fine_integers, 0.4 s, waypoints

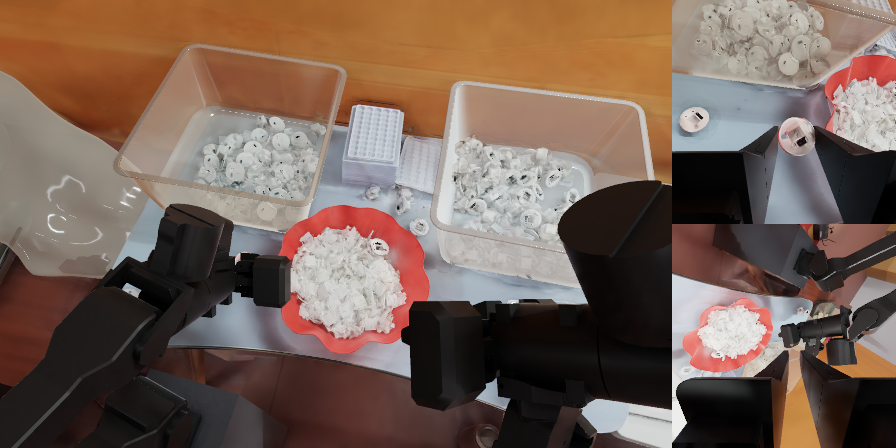R 136 40 275, 6 73 -68, -41 64 65, 10. L 232 279 84, 65 -5 -76, 10 -98 15, 31. Camera 27 82 636, 48 13 -87, 26 -97 -1
13638,3987,27483,-5352,26397,11208,1047,23204,27897,8357,28435,2284,10445,3067

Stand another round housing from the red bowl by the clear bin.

13643,3984,27489,-5391,26478,11224,1112,19656,35025,3157,30682,8505,7951,2777
